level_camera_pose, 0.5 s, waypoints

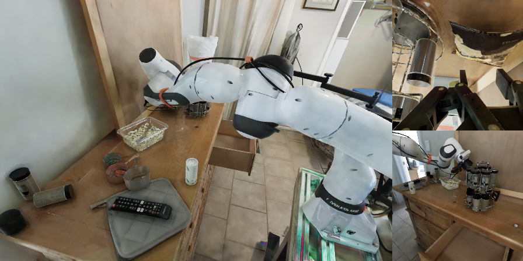R -129 396 973, 13 73 68, -99 12 6, 41. Camera 515, 3 54 84, 100 -5 0
R468599493513573568401512506041

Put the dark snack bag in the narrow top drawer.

R465603496513569571401513506042
